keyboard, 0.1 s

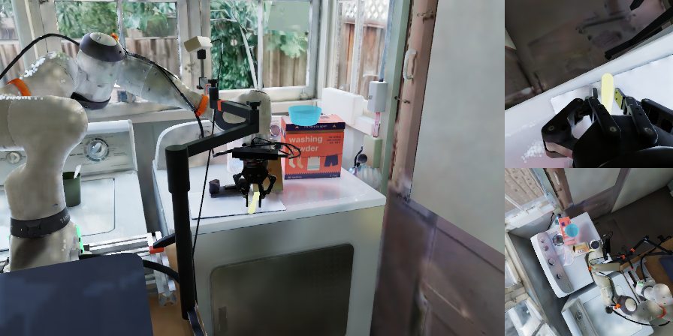R 2 539 1150, -4 96 -26, -99 0 14, 36. Camera 565, 0 34 94, 100 0 0

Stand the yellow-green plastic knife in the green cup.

> f1 x1
